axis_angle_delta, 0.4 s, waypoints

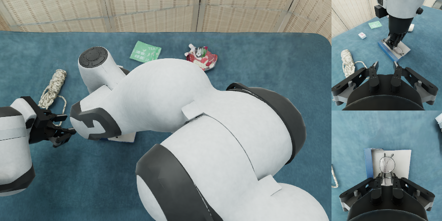R 527 94 32, 0 0 -100, -18 -98 0, 23. L 471 228 106, 43 -49 -76, -75 -66 0, 48. Camera 128 -59 887, 44 -1 -90, -3 -100 0

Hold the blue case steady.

right position: 0.2 0.2 -0.2; rotation: 0.93 -0.22 -0.27 0.1; gripper: 3.4
left position: 0.0 0.0 0.0; rotation: 0.83 0.53 -0.16 0.1; gripper: 4.8
